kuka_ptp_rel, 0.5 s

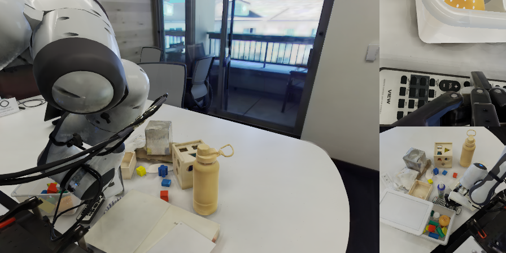R joints -51 65 29 -138 -44 183 67, 386 110 46, 2 55 -83, 85 43 31, 0. Camera 7 -536 648, 78 45 -44, 50 -87 -1

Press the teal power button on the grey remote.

PTP_REL {A1 4.27, A2 0.90, A3 -2.71, A4 -0.01, A5 0.25, A6 4.00, A7 1.02}
